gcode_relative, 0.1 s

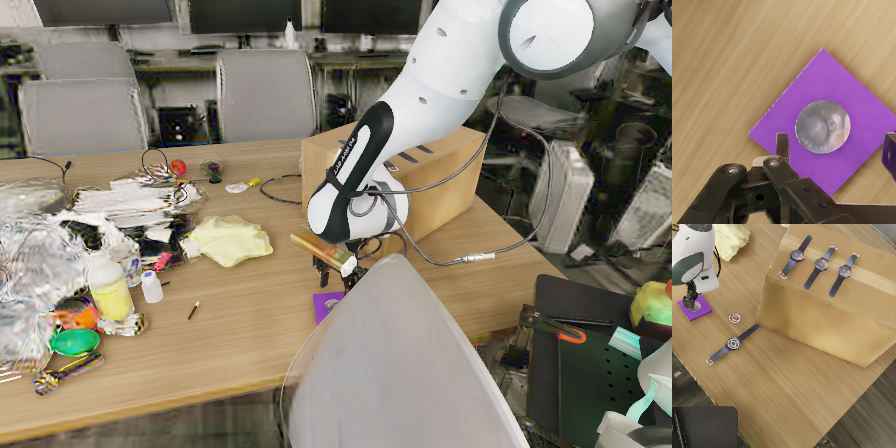R 595 -94 53, 9 6 -99, 97 -25 7, 59. Camera 309 544 700, 35 -76 -55, -90 -43 3

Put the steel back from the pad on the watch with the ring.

G91 G1 X-0.2 Y0.1 Z-4.2 A-0.2 B0.6 C0.2 S59.2
